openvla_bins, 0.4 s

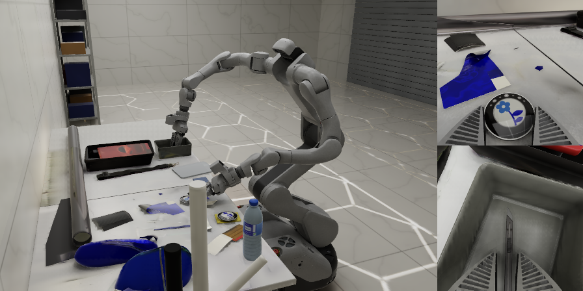R -263 26 2273, -24 96 15, -60 -27 75, 27. L -124 234 1733, -88 46 14, -4 -35 94, 67. Camera 831, 0 -94 -34

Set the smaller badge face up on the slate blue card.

128 90 114 128 128 128 58 128 128 128 128 128 128 131
